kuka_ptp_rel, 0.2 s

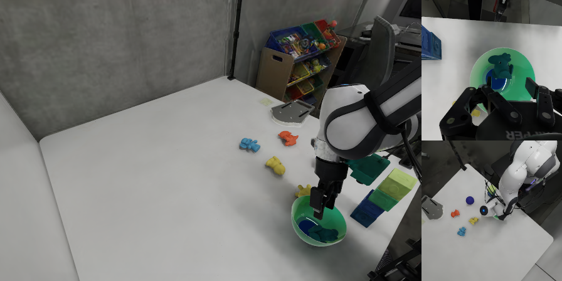R joints 5 27 4 -134 14 139 -12, 400 102 116, -37 13 -92, -14 97 20, 66. Camera 283 534 641, 66 -36 -66, -46 -89 2

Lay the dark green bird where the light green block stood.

PTP_REL {A1 -0.07, A2 2.71, A3 0.65, A4 -0.35, A5 0.42, A6 3.14, A7 -0.27}
GRIP(65.9)
